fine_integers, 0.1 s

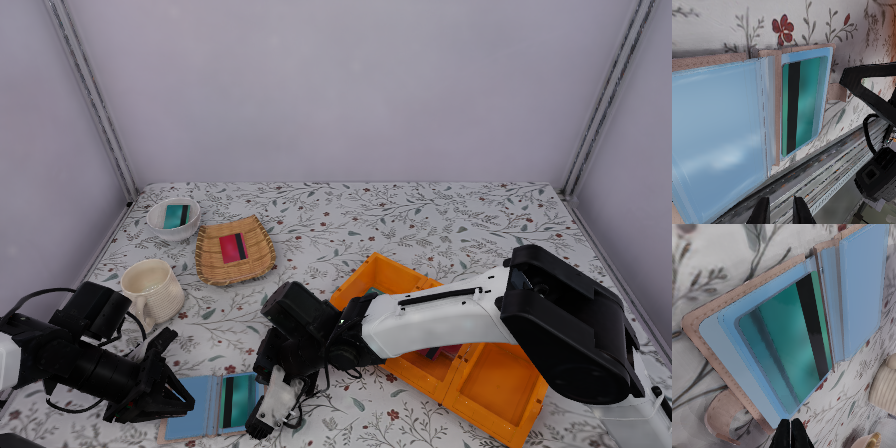R 197 138 31, 12 65 -75, 14 73 66, 0. L 133 243 58, 3 -68 -73, 13 -72 68, 13. Camera -165 -3 668, 76 3 -65, 3 -100 -2
19671,13829,3146,2741,28679,10875,0,13299,24258,5804,23810,1634,-264,1275

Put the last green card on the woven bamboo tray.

19703,12976,4708,2700,28491,11240,0,14534,23433,5521,24111,1779,306,1242
